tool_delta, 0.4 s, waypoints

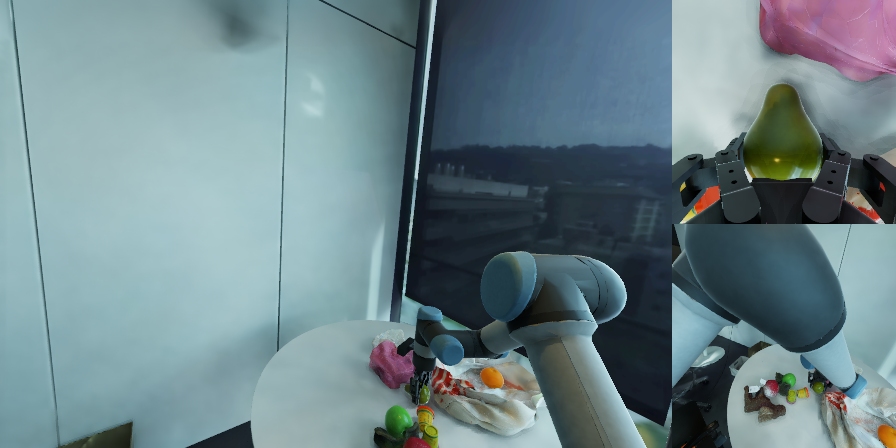R 331 678 825, 0 100 -1, 67 1 75, 57. Camera 707, 1 14 99, 100 -7 0

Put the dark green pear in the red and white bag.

R487510397499500502460
